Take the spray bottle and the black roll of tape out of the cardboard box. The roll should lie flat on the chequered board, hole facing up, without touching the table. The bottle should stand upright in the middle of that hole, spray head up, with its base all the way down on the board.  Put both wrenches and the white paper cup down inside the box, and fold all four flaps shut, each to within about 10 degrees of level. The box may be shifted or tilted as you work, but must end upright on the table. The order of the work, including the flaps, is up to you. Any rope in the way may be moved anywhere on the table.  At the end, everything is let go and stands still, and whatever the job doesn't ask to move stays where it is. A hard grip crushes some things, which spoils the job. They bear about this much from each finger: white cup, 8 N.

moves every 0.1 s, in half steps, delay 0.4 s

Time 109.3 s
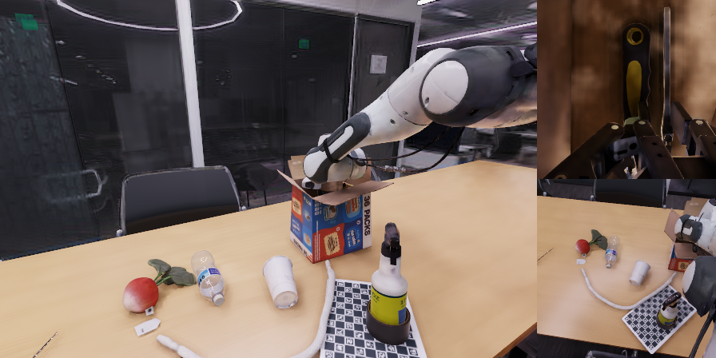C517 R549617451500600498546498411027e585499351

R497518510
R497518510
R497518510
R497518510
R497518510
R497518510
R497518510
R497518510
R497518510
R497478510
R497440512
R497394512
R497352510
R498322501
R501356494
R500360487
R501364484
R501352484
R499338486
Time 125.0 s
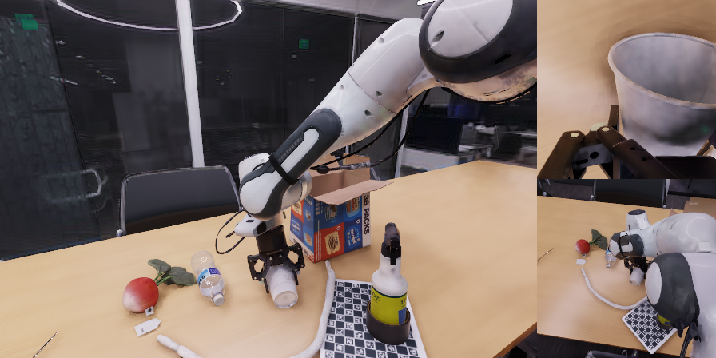C517 R507621391520597484597483514075e569488337

R502502503
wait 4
R498502501
R500504503
R500506503
R500504503
R500504503
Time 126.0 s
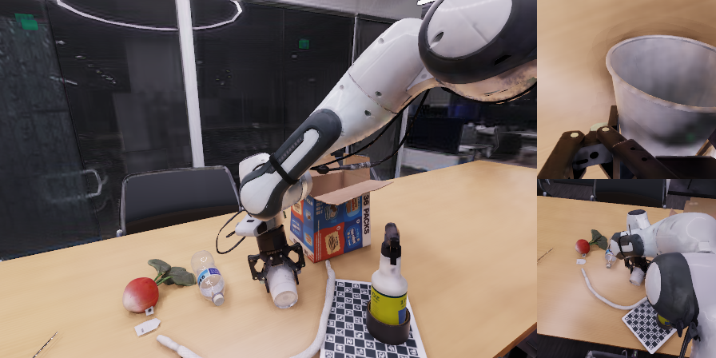C517 R508621391520597485597482514075e569488337

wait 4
R498504504
R498504504
R498506504
R500504503
R498504501
hold
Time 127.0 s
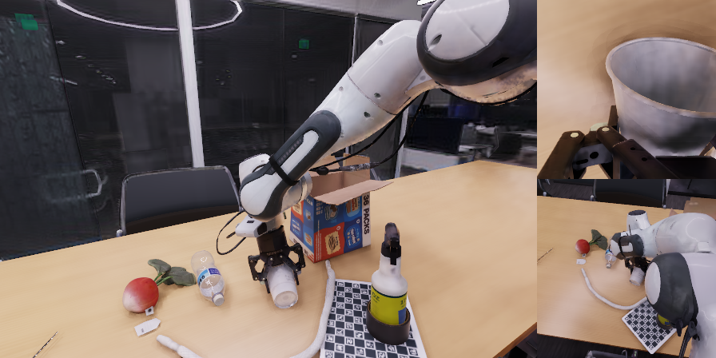C517 R508621391520597485597482514075e569488337

hold
R498502501
R500504503
R500504503
R500504503
R501504502
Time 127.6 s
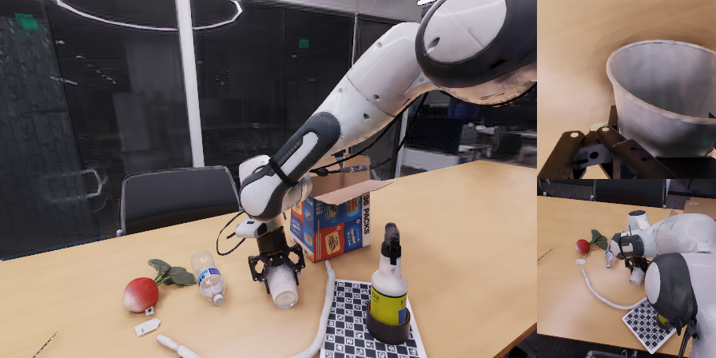C517 R508622392520597485597482514075e569489338

hold
hold
hold
hold
R501502502
